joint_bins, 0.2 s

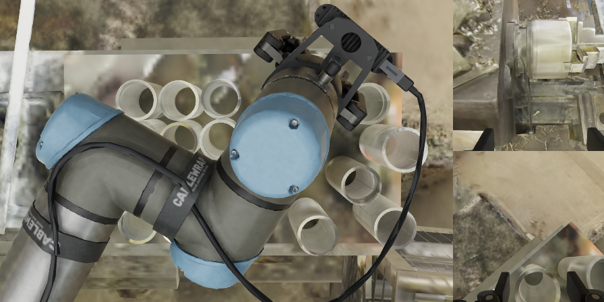R joints -120 -152 -25 -72 87 9, 750 -889 190, 28 -24 -93, -65 -76 0, 58. L joints -45 -54 -109 -86 72 41, 375 343 441, 48 -1 -88, -1 -100 0, 88. Camera 699 -793 1008, -7 2 -100, -1 -100 -2

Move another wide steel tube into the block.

128 128 119 137 128 128 170 128 128 128 128 128 128 255
